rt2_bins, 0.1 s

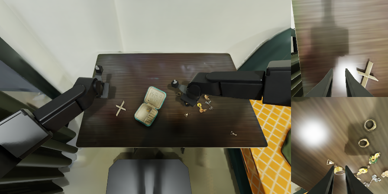R 514 -186 61, -1 0 -100, 79 -61 0, 19. L 558 230 88, 37 -3 -93, -8 -100 0, 21. Base. Camera 221 24 637, 50 0 -87, 0 -100 0

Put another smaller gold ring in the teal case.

0 129 127 129 128 128 127 218 128 128 128 128 128 128 199 128 128 128
